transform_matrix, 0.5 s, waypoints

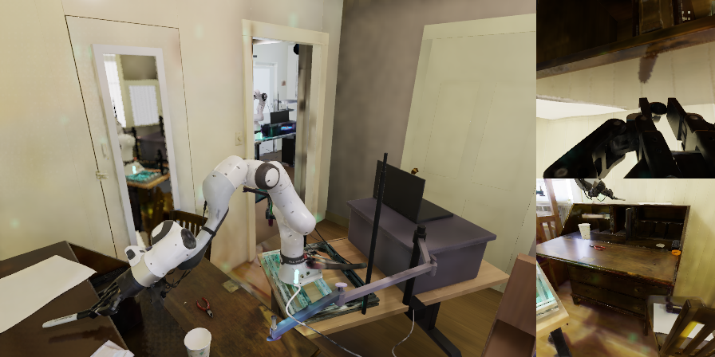R 752 326 298, 82 -3 -57, 3 100 -1, 22. Camera 467 1097 940, -28 -90 -34, -95 30 0
matrix: -0.567 0.029 0.823 0.752 0.008 1.000 -0.030 0.326 -0.824 -0.011 -0.567 0.298; gripper: 0.022

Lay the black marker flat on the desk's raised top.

matrix: -0.513 0.004 0.859 0.774 0.000 1.000 -0.005 0.330 -0.859 -0.002 -0.513 0.287; gripper: 0.000
